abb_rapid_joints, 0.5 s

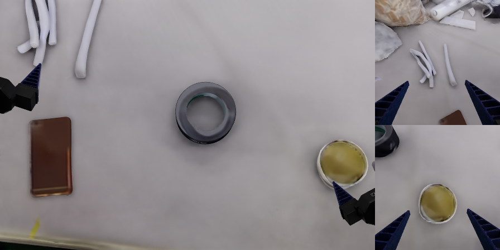R joints 36 -69 -3 -129 -59 29 -98, 266 -323 83, 56 31 -77, 49 -87 0, 103. L joints -3 28 22 -127 46 74 103, 436 309 206, 78 -23 -59, -29 -96 -1, 103. Camera 191 0 1003, 17 0 -99, 2 -100 0
T_ROB_R: MoveAbsJ [35.8,-69.3,-2.6,-128.9,-59.0,29.4,-98.2], vmax, fine, tool0;
T_ROB_R: g_MoveTo 103.4;
T_ROB_L: MoveAbsJ [-2.7,27.9,22.2,-126.7,46.4,73.8,102.8], vmax, fine, tool0;
T_ROB_L: g_MoveTo 103.4;

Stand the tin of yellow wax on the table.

T_ROB_R: MoveAbsJ [35.0,-69.7,-0.4,-127.1,-59.2,29.2,-99.8], vmax, fine, tool0;
